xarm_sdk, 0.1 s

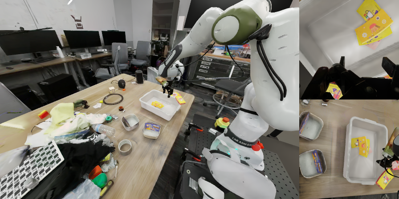R 499 -256 149, 1 2 -100, 80 -60 0, 74. Camera 276 507 657, 37 -72 -59, -87 -48 3
arm.set_servo_cartesian([499.1, -256.0, 149.2, -179.8, -1.0, 53.1])
arm.set_gripper_position(759)

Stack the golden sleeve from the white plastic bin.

arm.set_servo_cartesian([547.2, -244.1, 119.9, -179.6, 0.0, 21.3])
arm.set_gripper_position(756)
